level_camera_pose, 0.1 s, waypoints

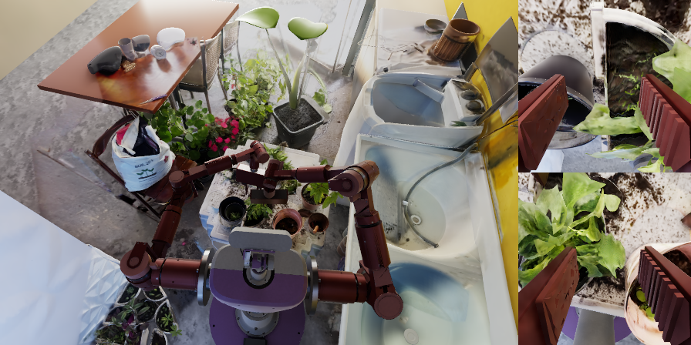R 52 1174 597, 2 98 22, 100 -2 -1, 36. L -29 1231 685, -7 96 -26, 96 -1 -29, 45. Camera 1383, 1 84 55, 100 -1 0
R513794399502598522600498499036 L493808421493596474596499471045

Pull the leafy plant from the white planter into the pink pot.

R499799401499596526600499508036
